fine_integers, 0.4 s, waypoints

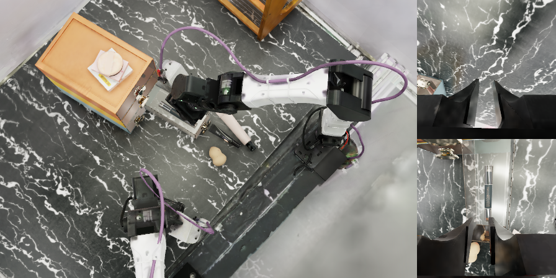R 313 -66 97, 52 26 -81, 21 -96 -17, 25. L 195 165 90, 2 -17 -98, -44 88 -17, 22. Camera 46 119 1264, 14 -15 -98, -71 -70 0
31342,-6568,9725,-27870,-2245,-8297,2509,19496,16547,8966,7061,-30289,2729,2222

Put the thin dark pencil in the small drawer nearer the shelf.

26919,-17204,13236,-27703,-5186,-8434,2378,19492,16524,8977,7063,-30288,2740,2162
